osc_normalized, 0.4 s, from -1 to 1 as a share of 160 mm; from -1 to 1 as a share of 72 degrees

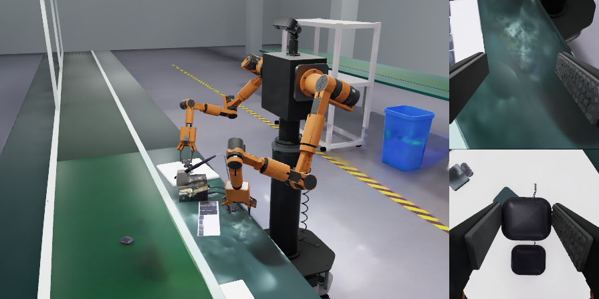R 422 -387 71, 20 35 -92, 87 -49 1, 49. L 406 376 142, -26 -48 -84, -88 47 0, 65. Camera 938 1681 912, -32 -88 -34, -94 34 0

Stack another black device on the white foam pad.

[-0.016, -0.038, -0.005, 0.001, -0.004, 0.001, -0.06, 0.000, 0.000, 0.000, 0.000, 0.000, 0.000, -0.84]
